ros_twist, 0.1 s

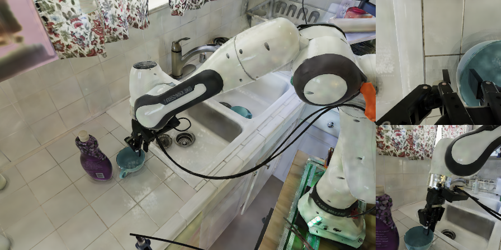R 637 199 45, 4 20 -98, 21 96 20, 30. Camera 206 568 761, 36 -58 -73, -85 -52 0

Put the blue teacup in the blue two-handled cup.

twist: {linear: {x: 0.000, y: 0.000, z: 0.000}, angular: {x: 0.00, y: 0.00, z: 0.00}}
gripper: {position: 0.030}
